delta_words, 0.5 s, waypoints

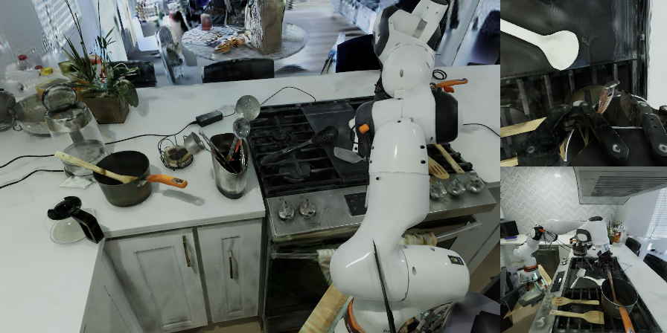R 500 568 1125, -13 95 28, -4 -29 96, 44. Camera 769, 0 65 76, 100 0 0

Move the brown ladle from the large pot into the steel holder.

R right 2 down 13 away 8 tipaway 1 ccw 1 close 1
